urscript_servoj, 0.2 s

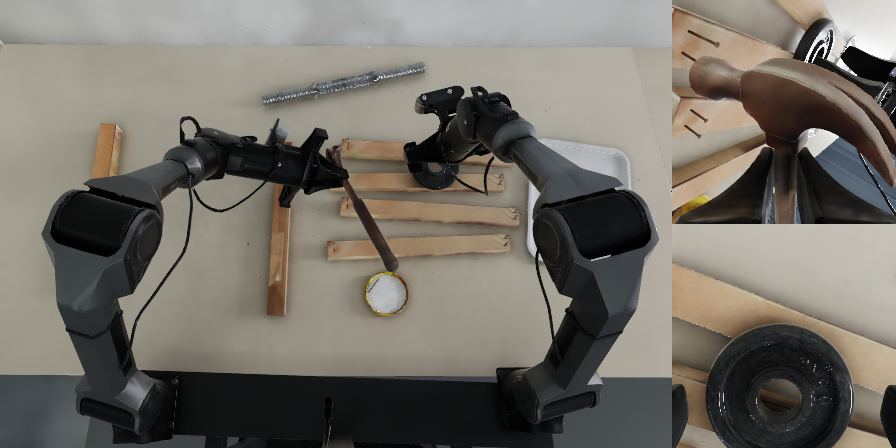R joints 14 116 -77 3 42 -4, 421 -199 62, 22 6 -97, 27 -96 0, 106. L joints -18 119 -69 -83 56 19, 361 -6 109, 4 -87 -48, 39 -43 81, 13. Camera 1 4 851, 34 -1 -94, -2 -100 0
servoj([0.2431, 2.0190, -1.3518, 0.0557, 0.7345, -0.0641]) # right
rq_move(1) # right
servoj([-0.3165, 2.0757, -1.2055, -1.4567, 0.9852, 0.3239]) # left
rq_move(224) # left

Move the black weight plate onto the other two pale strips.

servoj([0.2442, 2.0010, -1.3608, 0.0495, 0.7520, -0.0613]) # right
rq_move(0) # right
servoj([-0.3206, 2.0865, -1.2029, -1.4471, 0.9690, 0.3123]) # left
rq_move(255) # left
